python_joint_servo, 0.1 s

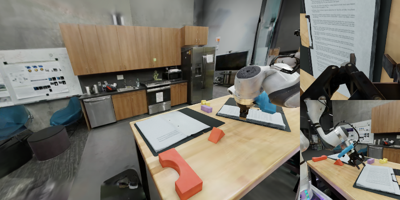R joints -47 -19 13 -164 -76 156 25, 316 -261 46, 9 -60 -79, -16 78 -61, 45. Camera 152 499 369, 81 -51 -30, -56 -82 -10
arm.servo_j([-0.821, -0.331, 0.231, -2.867, -1.329, 2.730, 0.437])
arm.gripper.move(0.045)

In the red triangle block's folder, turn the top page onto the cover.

arm.servo_j([-0.842, -0.274, 0.241, -2.829, -1.424, 2.744, 0.535])
